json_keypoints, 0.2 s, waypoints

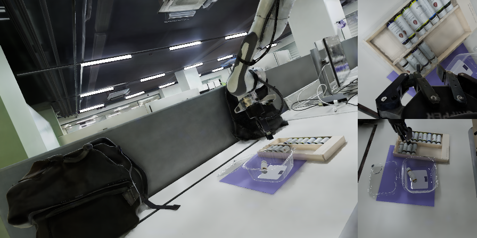R 600 -173 86, -24 7 -97, -68 69 22, 37. Camera 70 572 362, 85 -52 -5, -50 -79 -37
{"arm": {"points": [628.5, -181.3, 201.8, 619.3, -192.3, 79.3, 580.5, -152.9, 91.8]}}

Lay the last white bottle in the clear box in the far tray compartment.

{"arm": {"points": [580.1, -134.7, 222.5, 571.7, -153.2, 101.0, 555.9, -99.9, 106.8]}}
